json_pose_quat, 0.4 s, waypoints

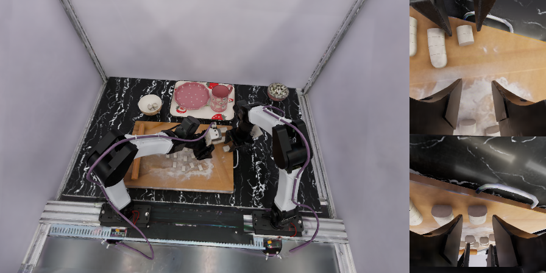R 319 -116 44, -7 13 -99, -92 -40 1, 44. L 272 -23 71, 16 -78 -61, -97 -23 4, 45. Camera -162 1 934, 51 0 -86, 4 -100 2
{"right": {"position": [0.319, -0.116, 0.044], "rotation": [0.036, -0.835, 0.545, 0.065], "gripper": 0.044}, "left": {"position": [0.272, -0.023, 0.071], "rotation": [0.289, 0.710, -0.549, 0.333], "gripper": 0.045}}

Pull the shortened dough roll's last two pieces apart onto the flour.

{"right": {"position": [0.319, -0.116, 0.045], "gripper": 0.045}, "left": {"position": [0.305, -0.087, 0.078], "rotation": [0.255, 0.741, -0.487, 0.386]}}
